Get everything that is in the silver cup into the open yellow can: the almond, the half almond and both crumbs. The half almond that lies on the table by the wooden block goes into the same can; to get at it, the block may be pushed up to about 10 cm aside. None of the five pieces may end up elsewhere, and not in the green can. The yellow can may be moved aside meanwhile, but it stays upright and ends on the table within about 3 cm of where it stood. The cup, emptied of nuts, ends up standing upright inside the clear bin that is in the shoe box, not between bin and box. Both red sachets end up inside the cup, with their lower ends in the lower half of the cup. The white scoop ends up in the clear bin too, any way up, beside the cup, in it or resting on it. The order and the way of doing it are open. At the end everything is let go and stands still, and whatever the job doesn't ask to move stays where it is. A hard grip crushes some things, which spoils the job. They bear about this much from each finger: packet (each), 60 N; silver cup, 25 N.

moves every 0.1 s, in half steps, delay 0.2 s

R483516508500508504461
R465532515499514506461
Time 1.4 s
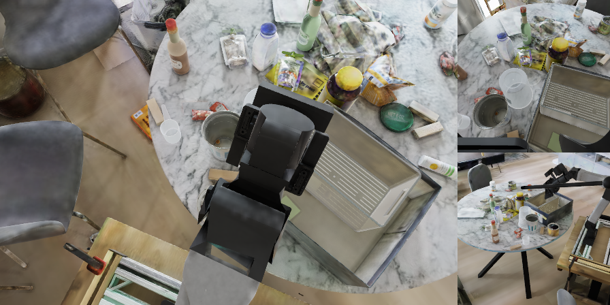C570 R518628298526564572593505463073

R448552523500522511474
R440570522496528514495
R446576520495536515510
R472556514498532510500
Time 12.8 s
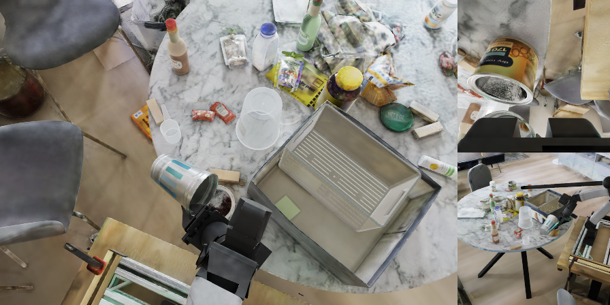C570 R476660285465579550433516427005

R499490506531492529500
R499484506527492523500
R498482506525492517500
R498484504520494513500
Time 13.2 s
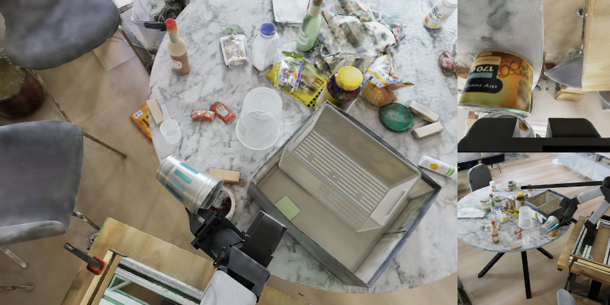C570 R477662285453568557430510430005

R499488502517494512500
R500490500514496513500
R500492500514496513500
R499494497512496512500
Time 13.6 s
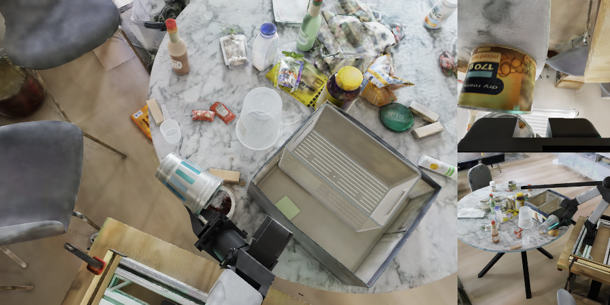C570 R478660285448559562429511430005

R501494498512496512500
R501492498512496512500
R501492498514496513500
R502490496513496515500
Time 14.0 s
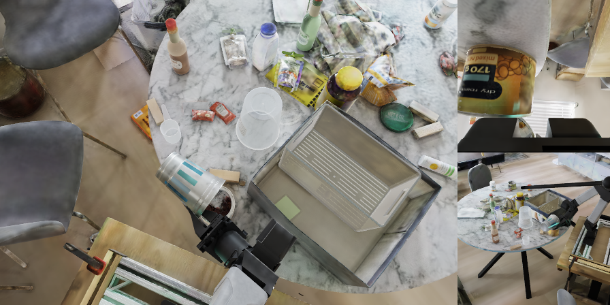C570 R478659285444552564429509430005

R502488496511498514500
R502484496512498512500
R501480498512498512500
R499486497509498510500
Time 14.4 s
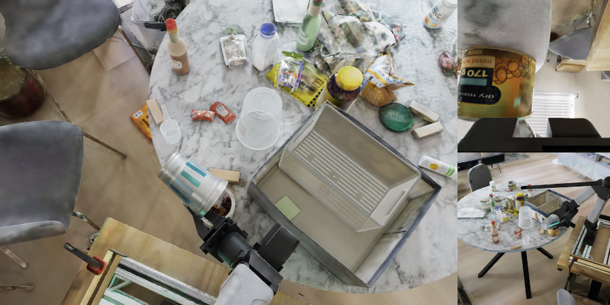C570 R479658285440546566428507431005

R499492497506498507500
R499496497
hold
hold
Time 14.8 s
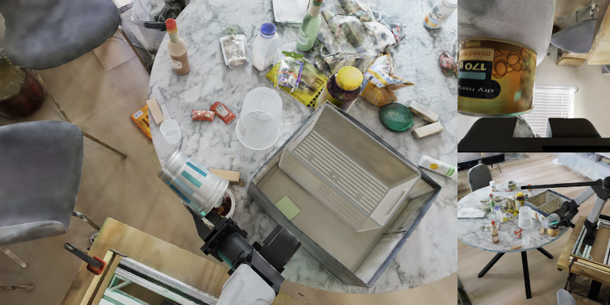C570 R479656284439540568428508431005

hold
hold
hold
hold
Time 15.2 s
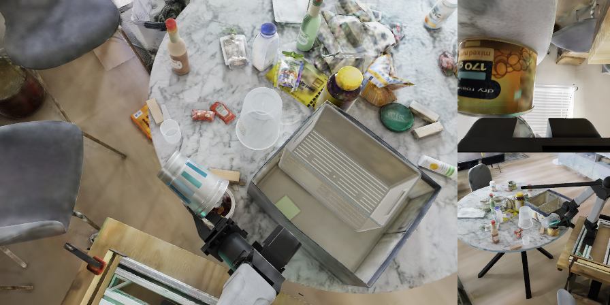C570 R479656284438540568428508431005

hold
hold
hold
hold
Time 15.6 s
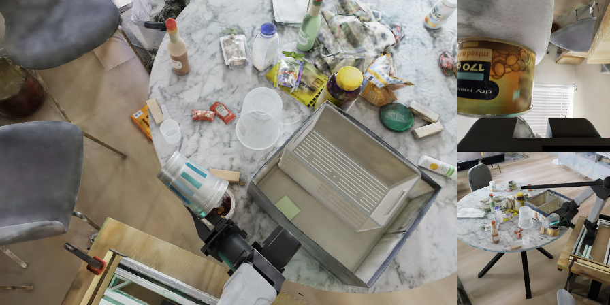C570 R479656284438539568429507430005

R498490506492500488500
R495480507485500474500
R497468507481500459500
R501462507478502451500
